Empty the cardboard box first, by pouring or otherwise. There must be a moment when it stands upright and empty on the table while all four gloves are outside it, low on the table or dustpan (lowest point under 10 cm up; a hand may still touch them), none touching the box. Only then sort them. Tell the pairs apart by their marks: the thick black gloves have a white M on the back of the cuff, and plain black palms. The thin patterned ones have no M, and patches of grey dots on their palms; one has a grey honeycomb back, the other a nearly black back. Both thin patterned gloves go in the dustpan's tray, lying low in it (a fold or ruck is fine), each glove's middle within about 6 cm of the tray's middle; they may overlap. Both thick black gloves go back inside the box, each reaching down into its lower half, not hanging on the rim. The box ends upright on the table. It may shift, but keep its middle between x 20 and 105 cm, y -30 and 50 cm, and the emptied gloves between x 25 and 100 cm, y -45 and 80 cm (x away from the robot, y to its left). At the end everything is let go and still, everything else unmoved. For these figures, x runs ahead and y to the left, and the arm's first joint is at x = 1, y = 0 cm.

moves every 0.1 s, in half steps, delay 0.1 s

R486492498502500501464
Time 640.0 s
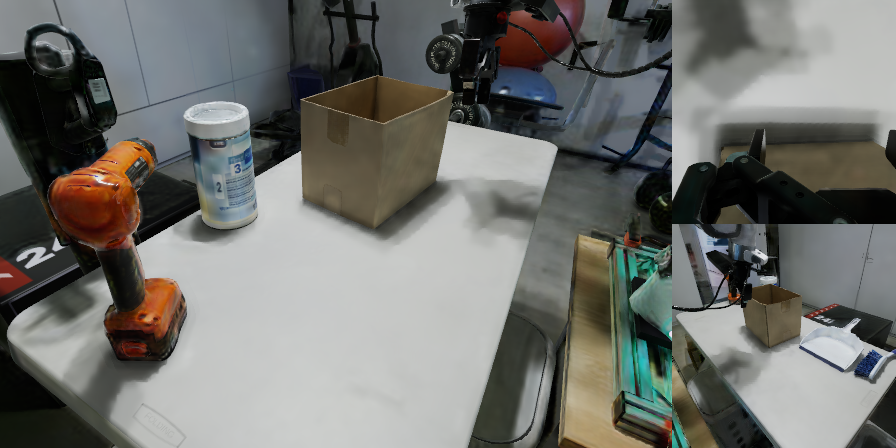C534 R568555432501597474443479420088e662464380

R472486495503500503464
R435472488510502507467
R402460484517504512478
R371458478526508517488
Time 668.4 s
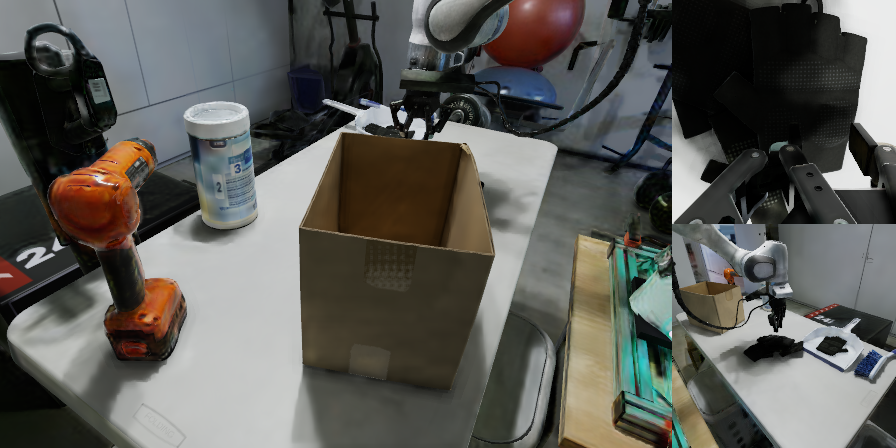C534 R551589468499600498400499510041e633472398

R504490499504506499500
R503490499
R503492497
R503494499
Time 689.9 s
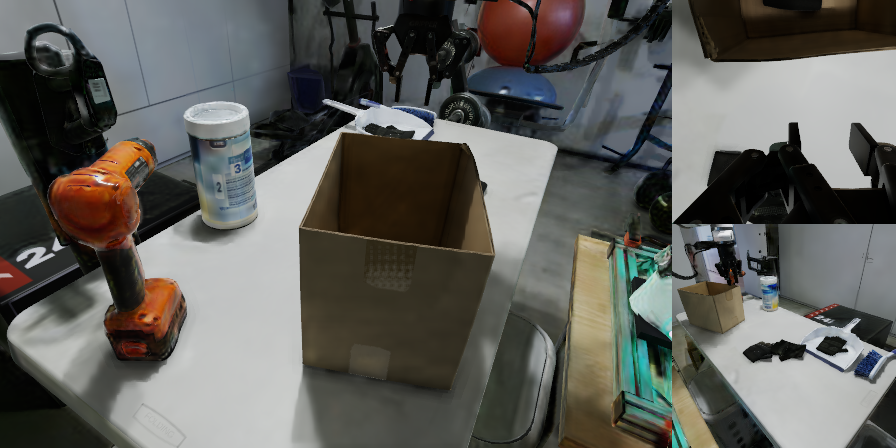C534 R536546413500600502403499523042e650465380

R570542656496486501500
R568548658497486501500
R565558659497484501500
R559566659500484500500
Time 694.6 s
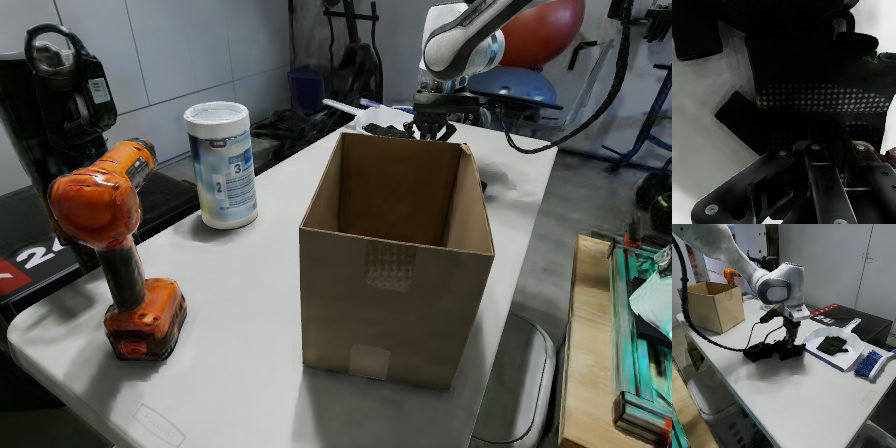C534 R562604487501600499400501507012e626478408

R503516499503498503490
R503502499503498503490
R501472503
R501442504
R498410512
R499384516
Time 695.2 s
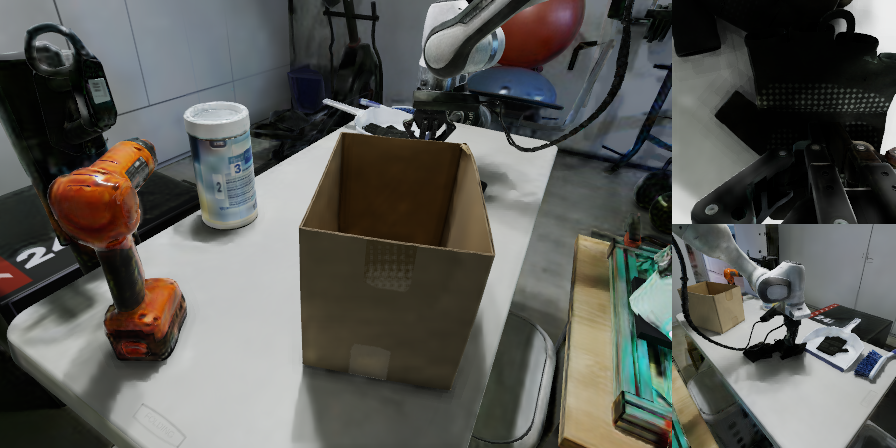C534 R561600488500600499400500506012e627477407

R502384521
R503396524
R507432517
R509464511
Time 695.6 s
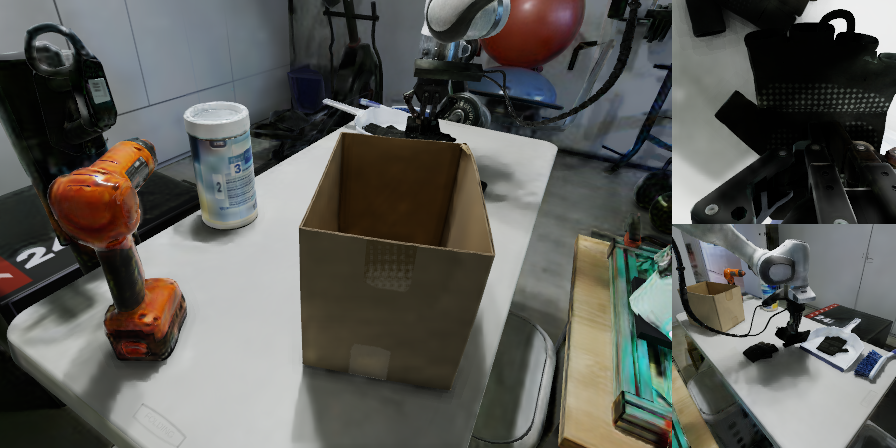C534 R559585491498600499400498507012e630475405

R511488506
R513496504504498495490
R513498504
R511498504
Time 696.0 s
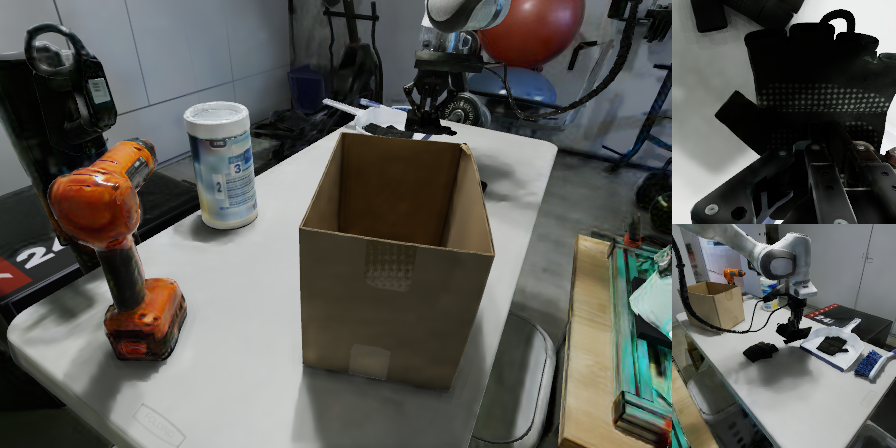C534 R560583491498600499400499506012e631475405

R510498501
R506498500
R505498497
R503498497
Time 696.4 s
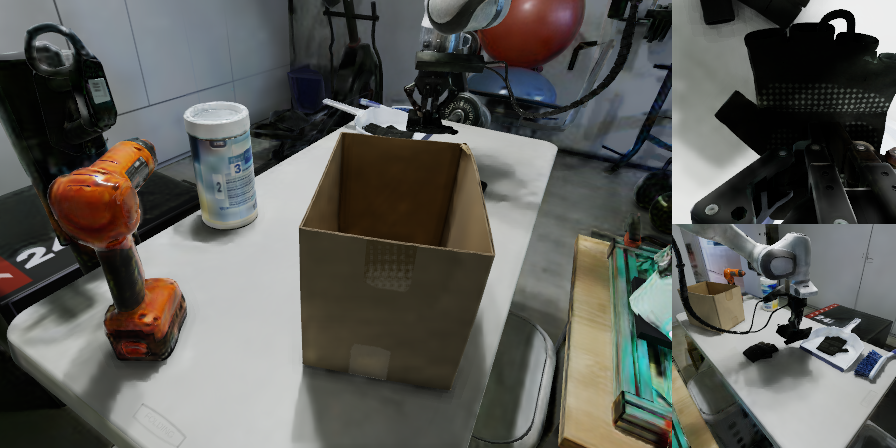C534 R561584492500600500400500505012e631475405

R501498496
R500498494
R500498494
R502498494
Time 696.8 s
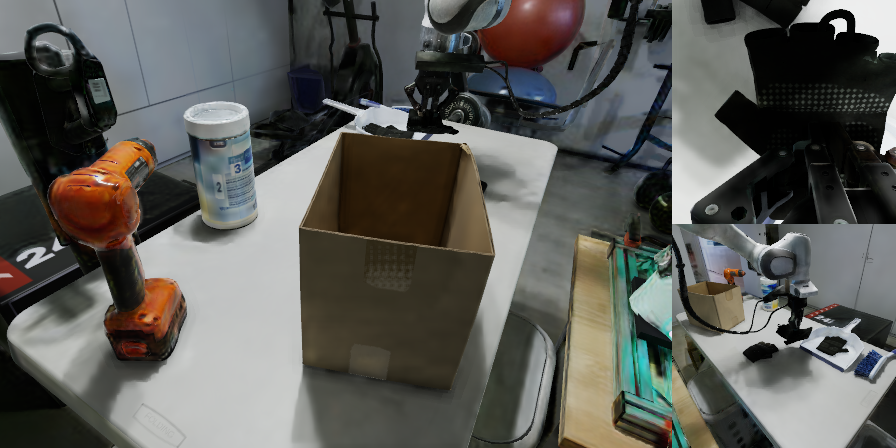C534 R560583492500600501400500505012e631474405

R503500497
hold
hold
hold
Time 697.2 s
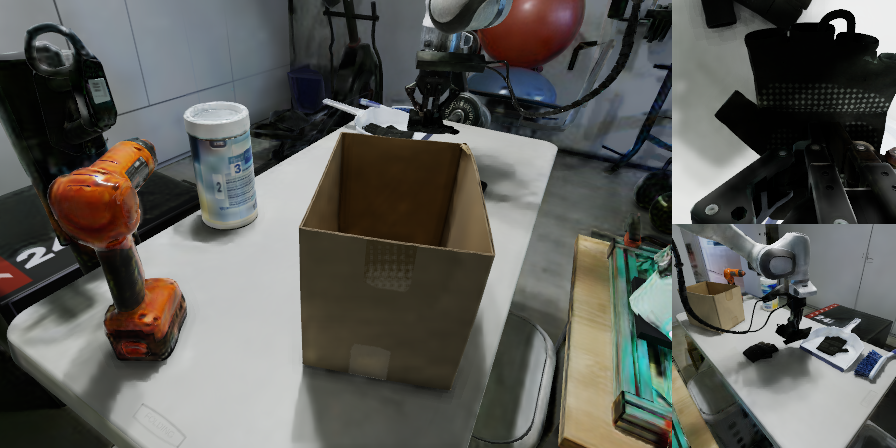C534 R561583491500600500400500506012e631474405

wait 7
R487482521
R477464541
R458440579
R443426612
R429446639
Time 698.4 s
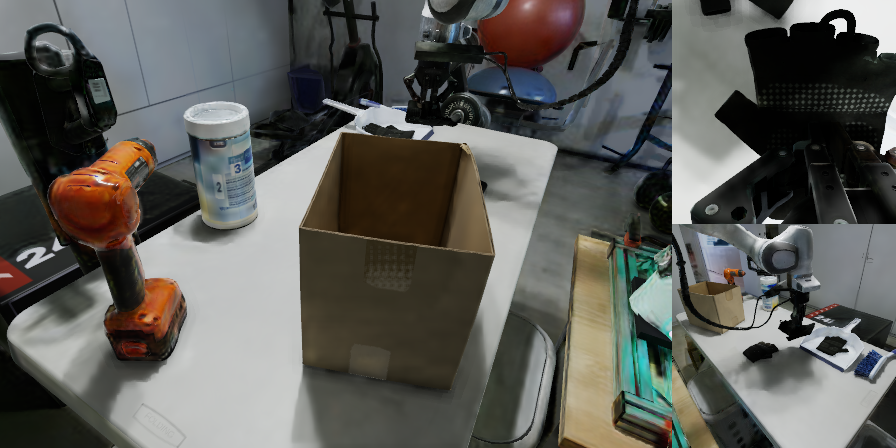C534 R558575498499600502400499507012e629477408

R416472654
R411528650494496498490
R409574643492494499490
R418618619494494500490
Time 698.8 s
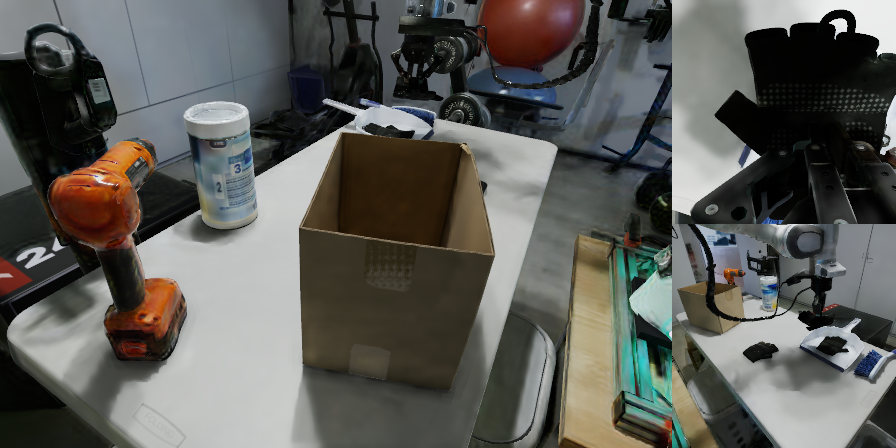C534 R550571517500600503400500509012e621488419

R427642597494494500490
R443640566496492501490
R453628542496492501490
R463592524497492503490
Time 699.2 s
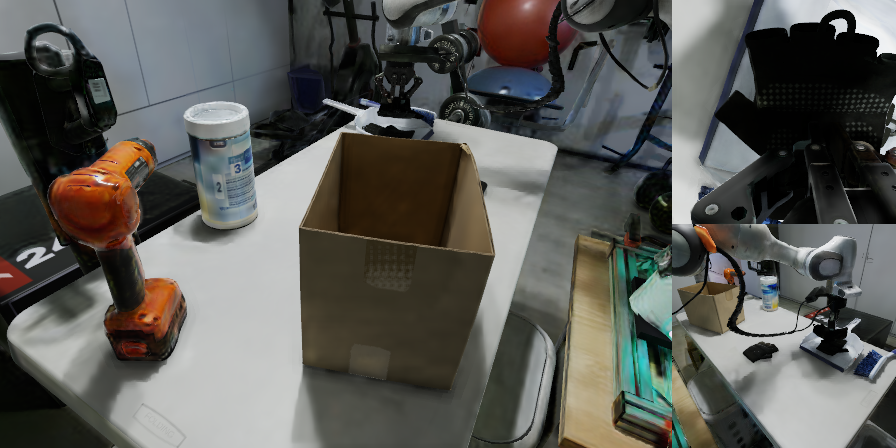C534 R545591528502600501400502509012e613505430

R465562516498492506490
R471532512498494506490
R474514509500494506490
R477508507500494506514
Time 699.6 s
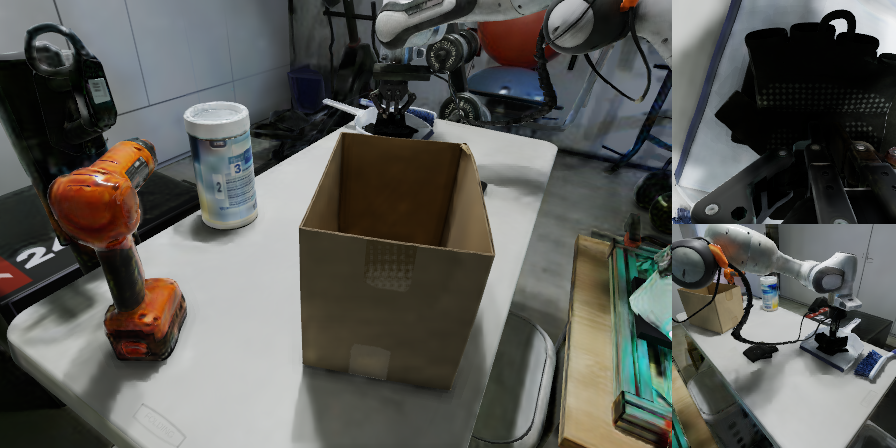C534 R544598530502600501400502509012e611511433

R478508503498494506509
R479510502498494506509
R480512502498494506500
R485512501499494504500
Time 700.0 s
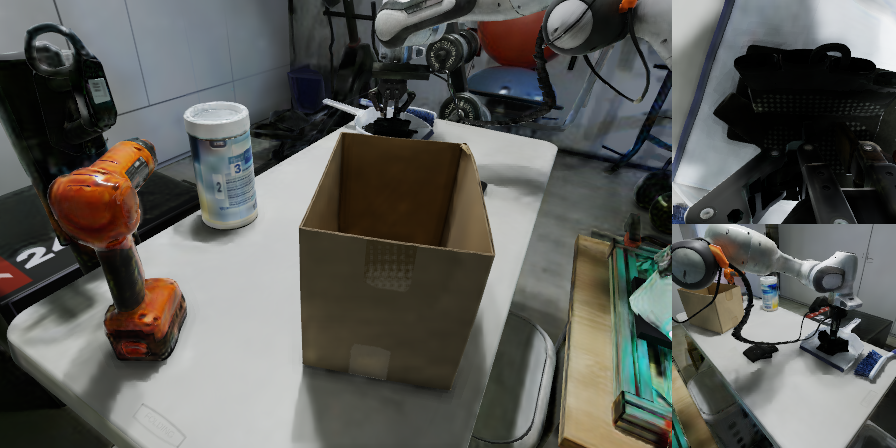C534 R542597530501600500400501508021e611512433

R491510503
R494506505
R497502503
hold
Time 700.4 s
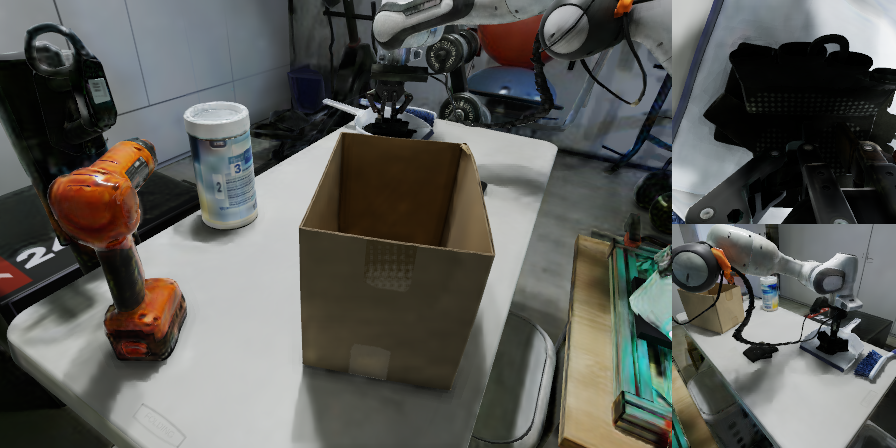C534 R541598530500600500400500506021e610514434

hold
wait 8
R503486499
R503472499500498500500
R503460497498478499540
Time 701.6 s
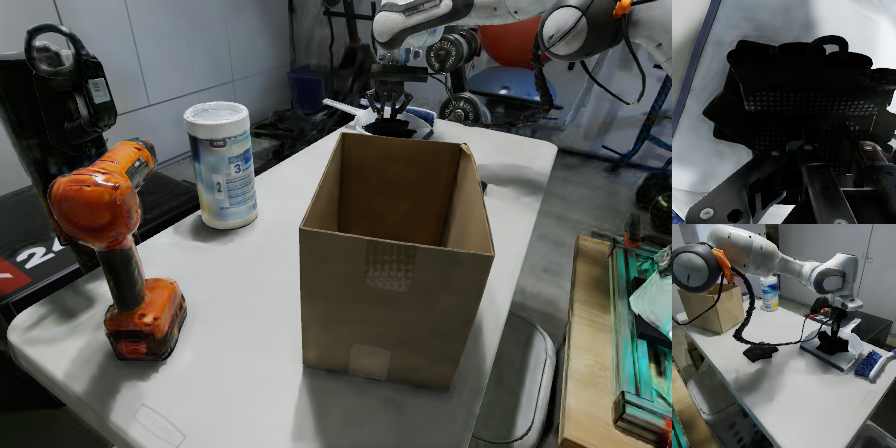C534 R541598531500600501400500506021e610514434

R502448494498458499540
R505448491498434499540
R509452490498420499535
R512462489497408497526
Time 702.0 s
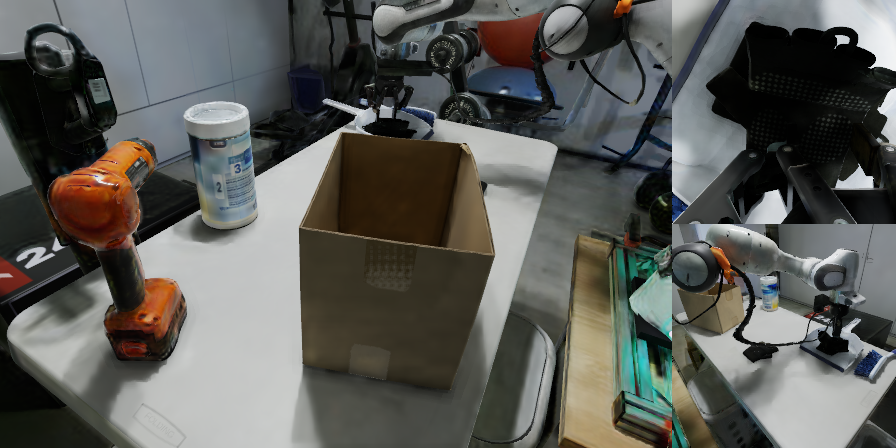C534 R540594531499600501402499479054e611513434

R516468488497400497516
R516472488497396497506
R514472488497394497500
R515472486499392497500
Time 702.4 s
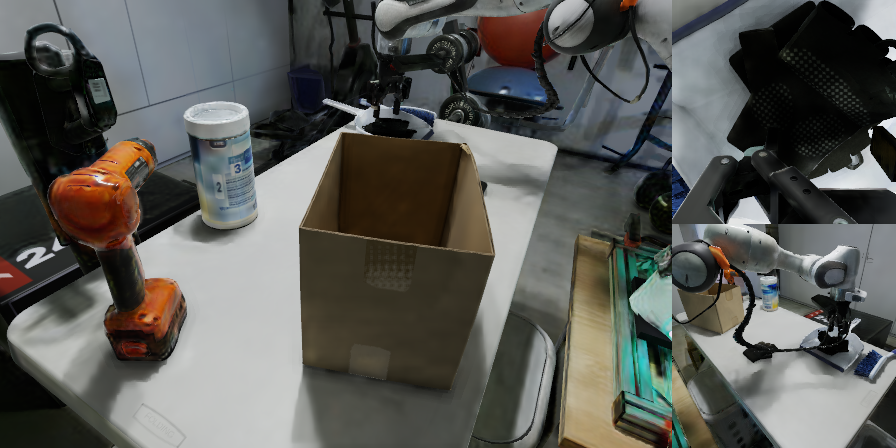C534 R540593531499600501421499439070e612512435

R516470484499392497500
R516474484499400496500
R516478484499408496500
R516492484499426496500
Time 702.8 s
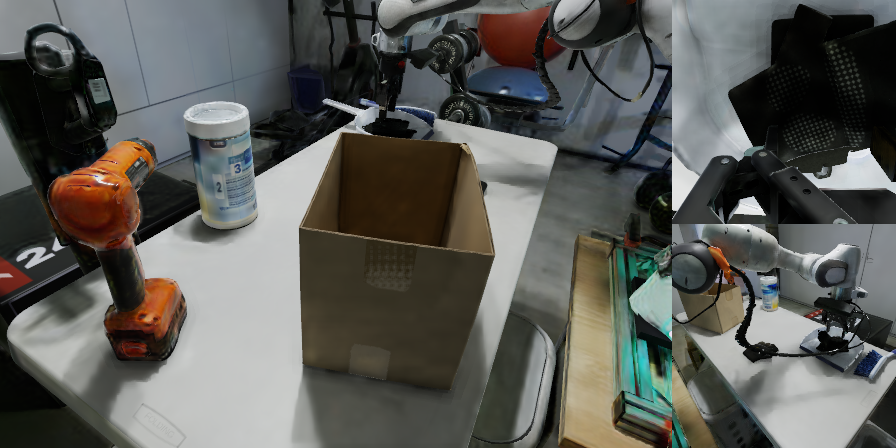C534 R541591531499600500467500406070e614511436

R514502483499440497500
R513518485499462497500
R511530491501476498500
R508540494502488501500
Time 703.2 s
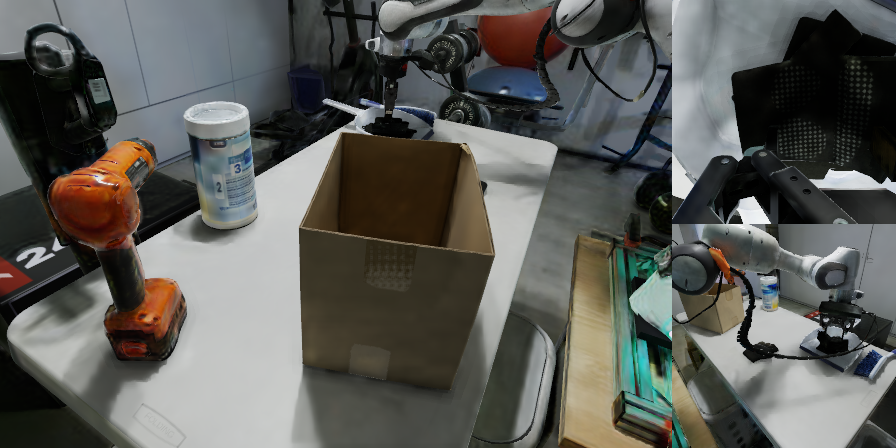C534 R542594530500600498489498401070e614511436

R505546497502492501500
R503542499
R500536500
R500522500
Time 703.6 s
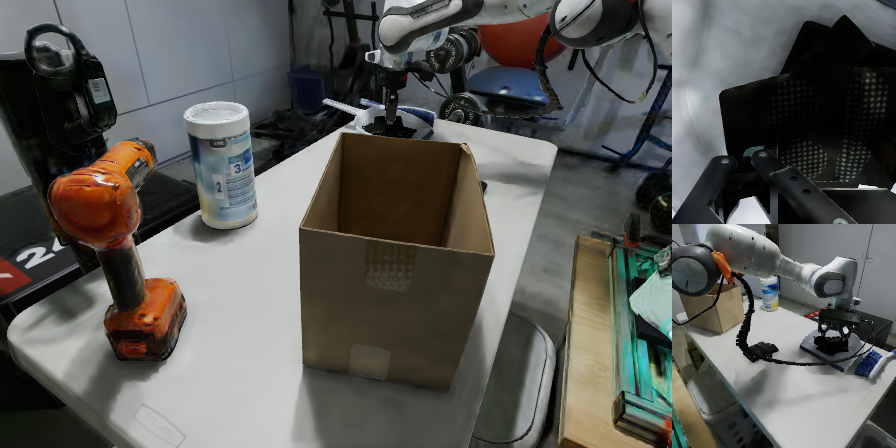C534 R543601529501600498492498400070e614512436

R500516500
R500516500
R500516500
R500516500
R500516500
R500516500
R500516500
R500498500
R500480500
R509452480504504501471
R517426459504510501471
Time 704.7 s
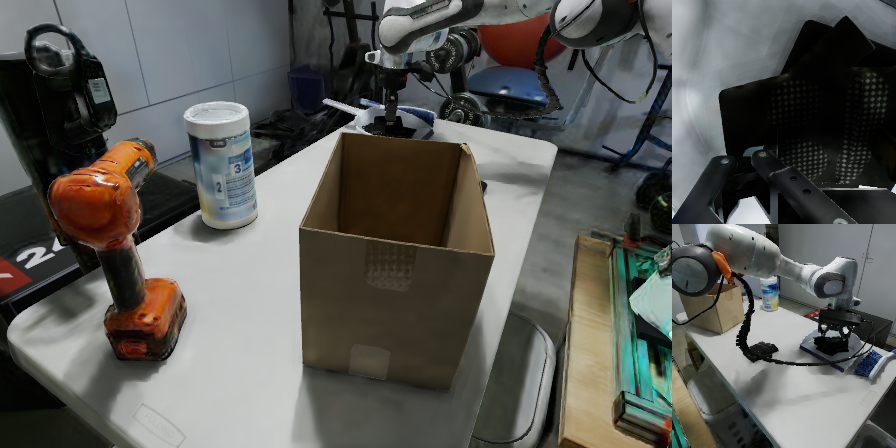C534 R542600529500600498492498400068e615510435

R534416419503518499474
R550418382501524498486
R564432344499526497500
R575440322501528498500
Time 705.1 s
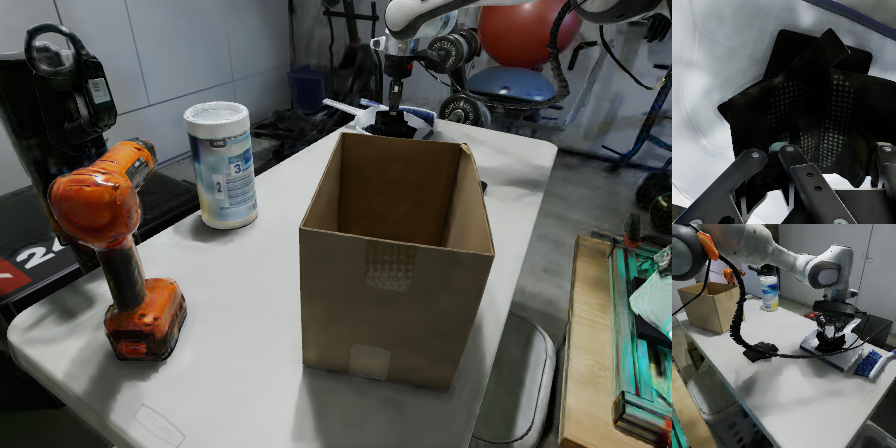C534 R545590521499600499484499401041e619498428

R586450307501528498500
R594458301503526499500
R598468298504526499500
R599476301504526499500
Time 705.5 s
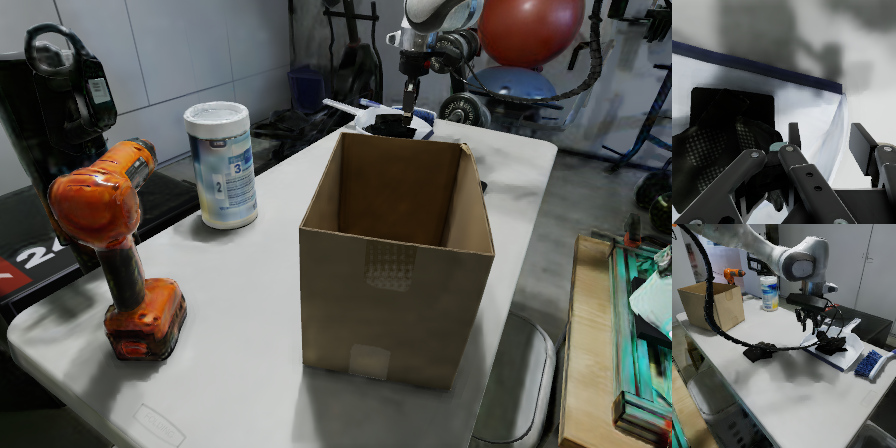C534 R552586500500600497473497404042e627482416

R598486304506526500500
R596492308506524500500
R592506317508524501500
R585514324508524501500
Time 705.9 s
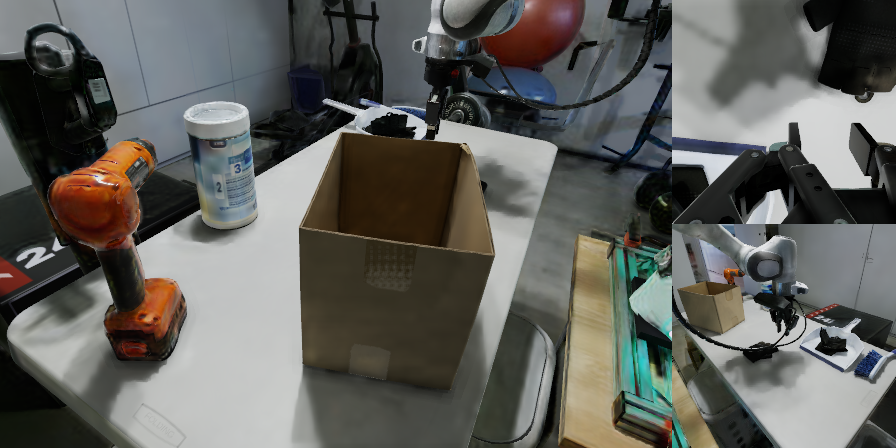C534 R565586472500600496460496408042e640470398

R572522353508518501500
R561526379508514501500
R543514425508508501500
R528504458508506501500
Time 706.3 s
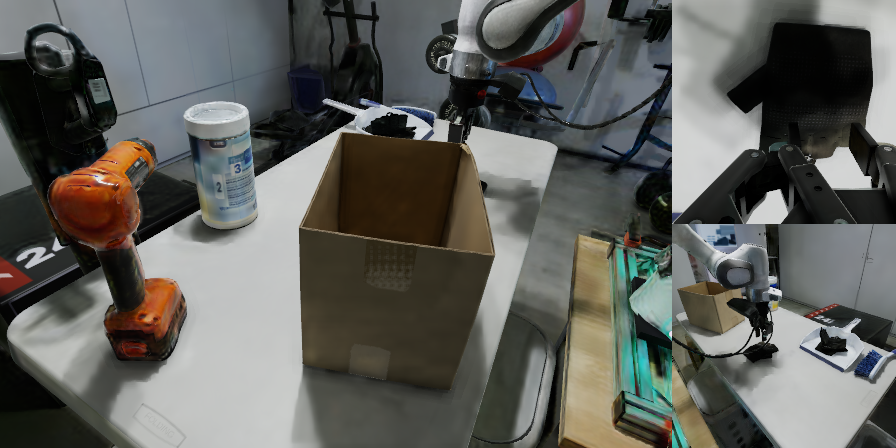C534 R573591453501600496454497411042e649466388

R514494481508504501500
R505488491508502501500
R502488494508502501500
R502488494508502501500
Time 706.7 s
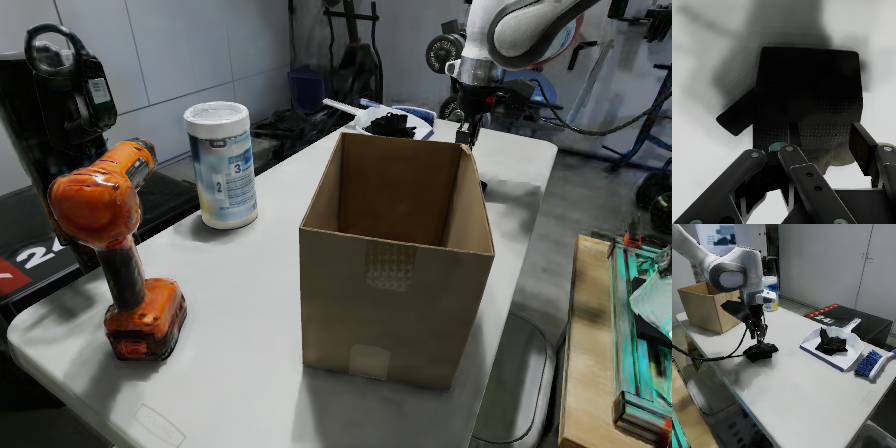C534 R574591451500600497452497412042e651465385

R504490495506500500500
R506494495
R504496499
R504500501
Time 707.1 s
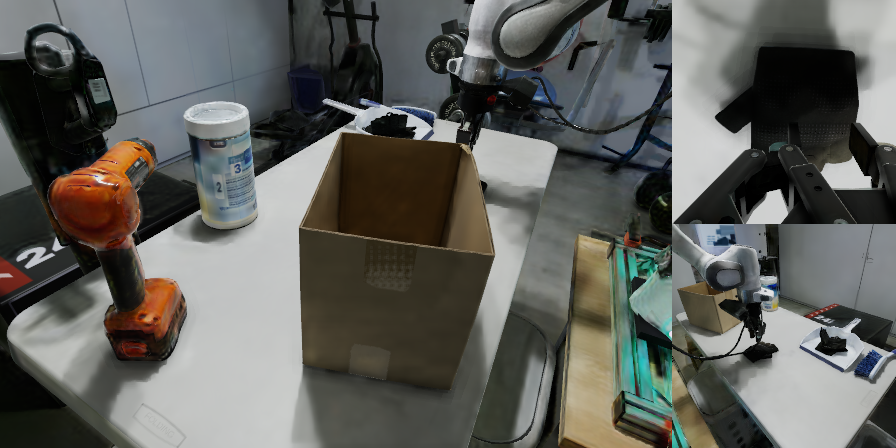C534 R575590450500600499452499412042e653465384

hold
R501502504
hold
hold
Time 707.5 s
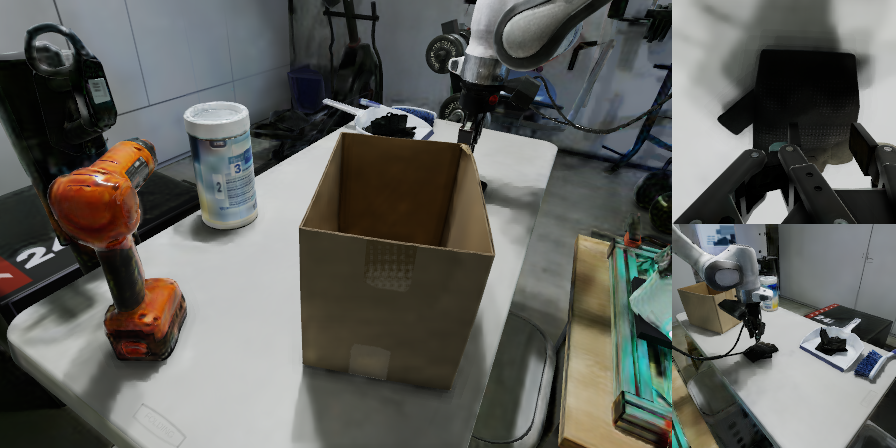C534 R575590450500600500452500412042e653465384

hold
hold
hold
hold
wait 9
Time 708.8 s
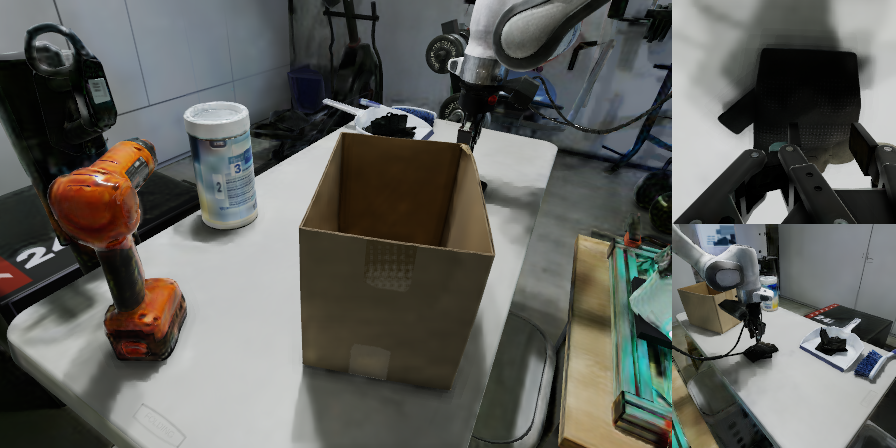C534 R575590451500600499452500412042e653465384

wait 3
R504514501
R508530502
R509554505500502500500
R511572506
R511582504
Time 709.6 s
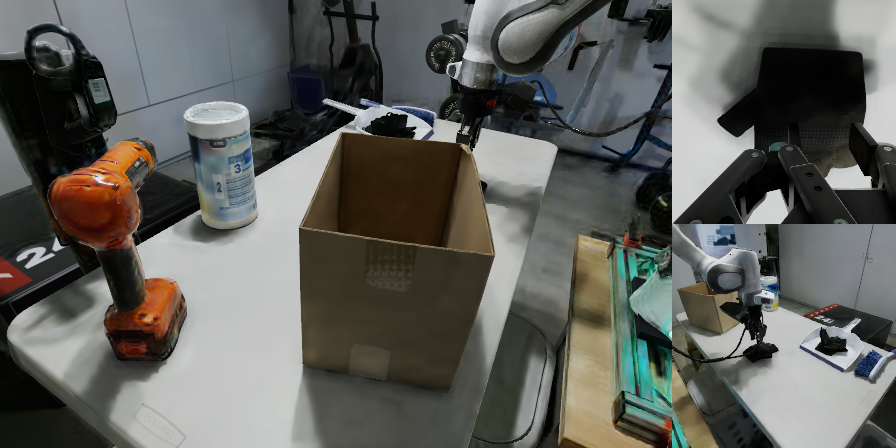C534 R575595451500600499452499412042e650465387

R511582504
R510568501
R508552501
R508534501
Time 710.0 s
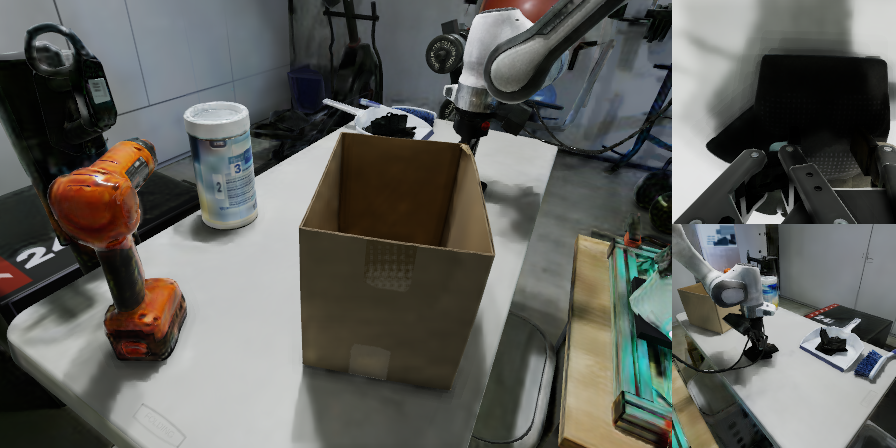C534 R575605452500600499452499412042e645467391

R511524499
R511522497502500501486
R512522495500500500486
R514522496500500500478
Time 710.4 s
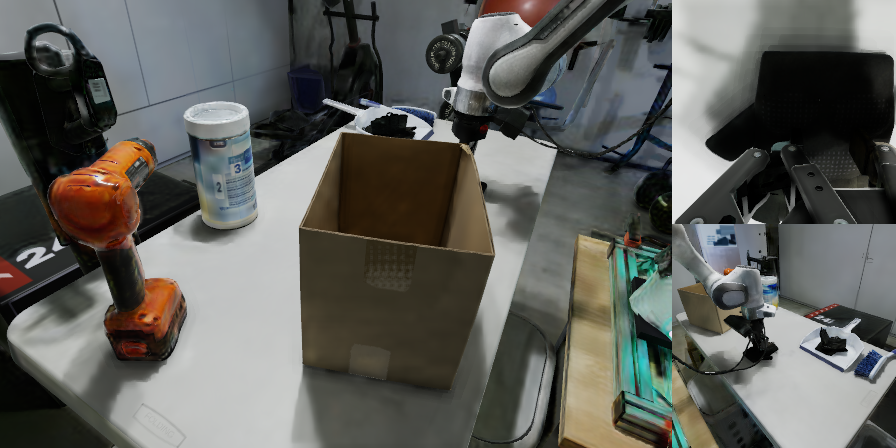C534 R575605453499600500452500412028e644467392

R515524492500500500488
R515524492498502499475
R516524490499502497485
R516524488499502497486
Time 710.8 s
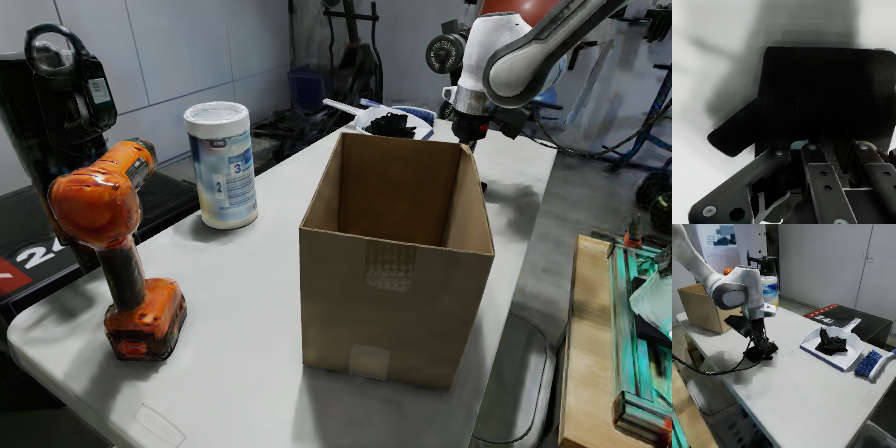C534 R575605453499600500452500412013e644467392

R516524488499502497489
R516512488499502497489
R516498488499502497489
R514470488
R515442486
R512410481
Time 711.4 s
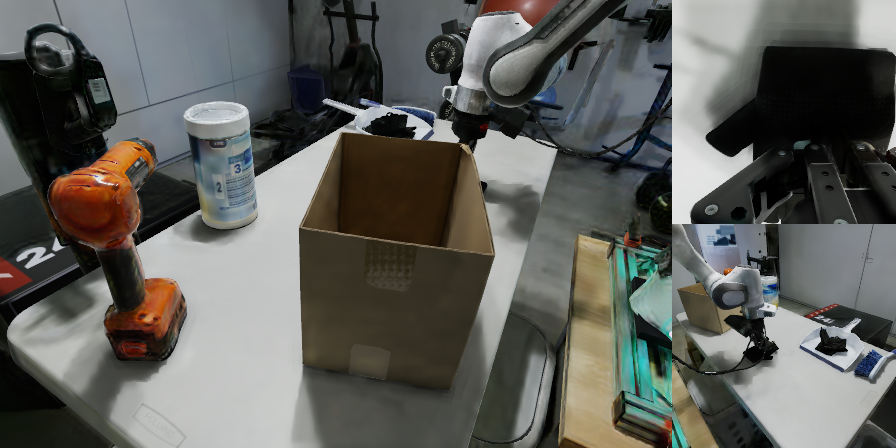C534 R575603453499600500452500412013e646466390

R507384477
R503364471
R498356466
R497374463
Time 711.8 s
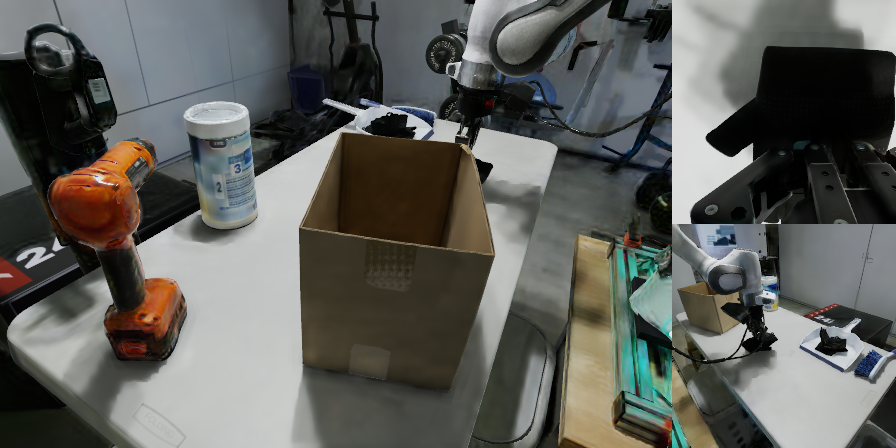C534 R574587452500600500453500412013e653465384

R499394464
R501434469
R504464474
R505486478496506499490
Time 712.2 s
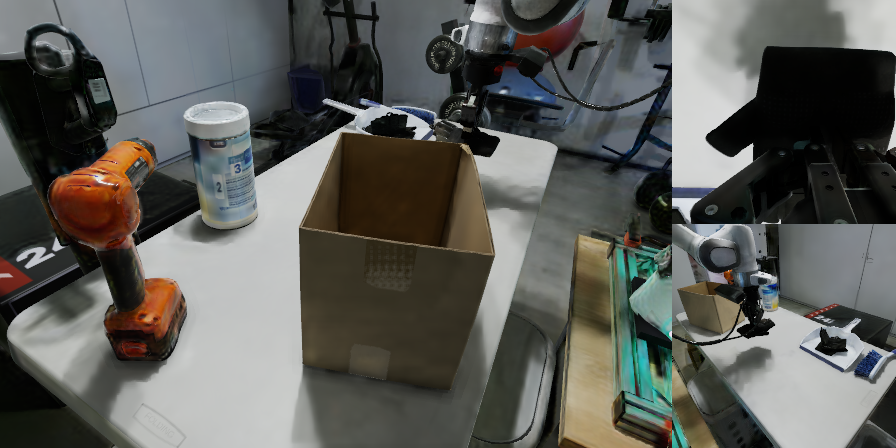C534 R573575450499600501453501412013e659464378

R504494480496506499490
R504494482496506499490
R504494482496506499490
R503494484
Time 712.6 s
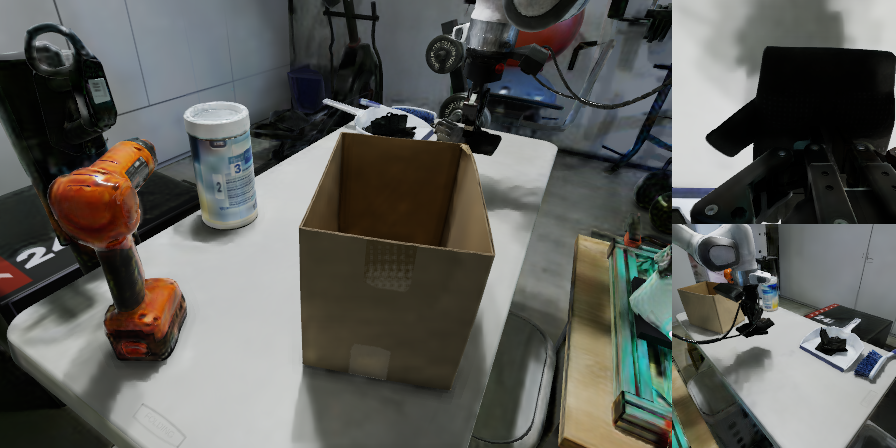C534 R574575449500600500453500412013e659464378

R502494488
R501494492
R501496496
hold
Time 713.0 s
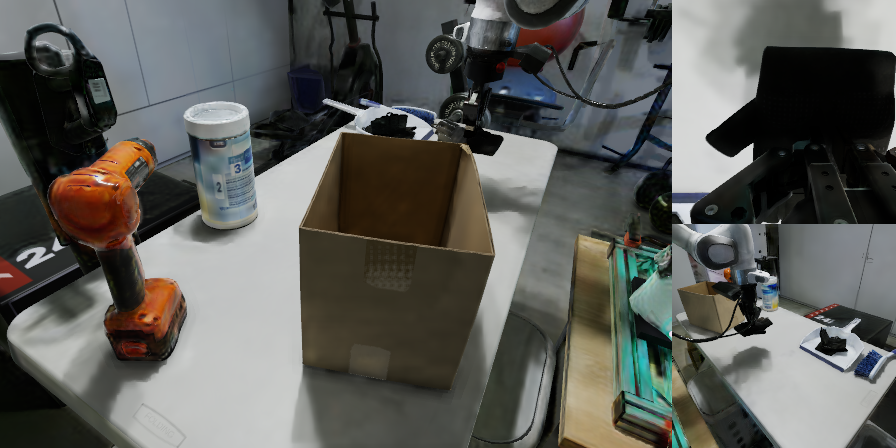C534 R574574447500600500451500413013e660464377

hold
hold
hold
hold
